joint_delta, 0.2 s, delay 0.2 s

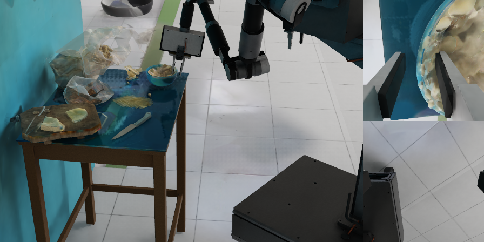R joints 114 -75 -85 -102 14 127 -1, 455 -413 35, -1 0 -100, -2 -100 0, 82. L joints -112 -113 119 -87 18 113 -156, 603 182 54, 13 10 -99, 77 61 17, 22. Torso joints 524. Base. Head 32 43. Camera -722 1648 895, 59 -66 -47, -75 -66 0

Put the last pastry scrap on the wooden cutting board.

L478561532449397539635518 B500500500
